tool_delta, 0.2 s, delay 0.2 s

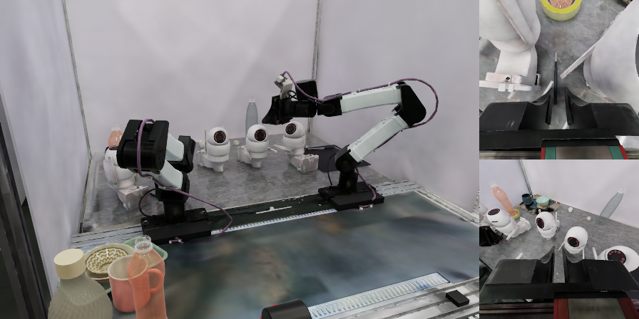R 102 339 1276, -74 16 65, 66 -1 75, 16. L -274 555 1113, -64 56 52, 63 -1 78, 24. Camera 584, 0 37 93, 100 0 0

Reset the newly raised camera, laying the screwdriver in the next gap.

R500500500500500500499 L489497504500498502499
